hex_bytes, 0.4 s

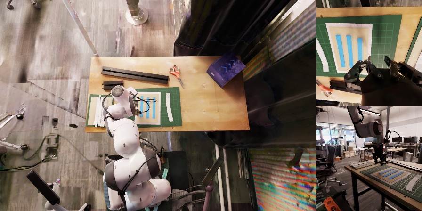R -197 1253 299, 3 100 -1, -100 3 -1, 50. Camera 1308, 0 97 24, 100 0 0

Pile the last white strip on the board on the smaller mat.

7EB5AA7F980C7ED7D46CD
